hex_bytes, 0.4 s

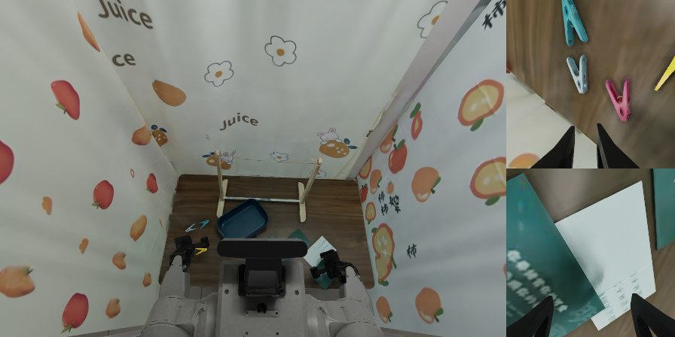R 325 1265 195, -13 92 36, -31 -39 87, 63. L -318 1211 278, -14 82 56, 21 58 -79, 18. Camera 1304, -1 88 47, 100 1 0

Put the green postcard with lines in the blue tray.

8267C589980C84477349B800800800800800800C9B
